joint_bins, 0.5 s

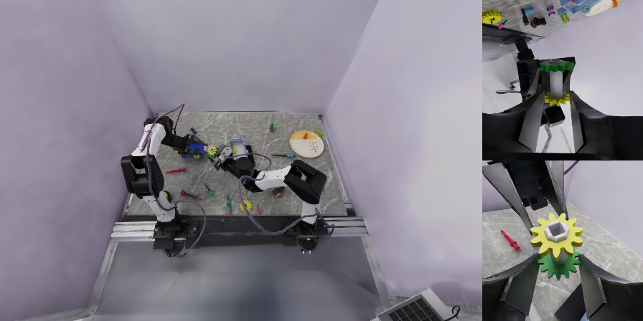R joints 58 106 51 59 7 -15, 301 128 200, 63 78 9, 74 -63 25, 54. L joints 4 101 86 -79 55 -60, 304 170 233, 2 -82 -58, 91 -22 34, 36. Camera -196 22 937, 53 -3 -85, -2 -100 2

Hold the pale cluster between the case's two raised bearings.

128 129 128 131 127 128 39 128 128 128 129 127 127 106
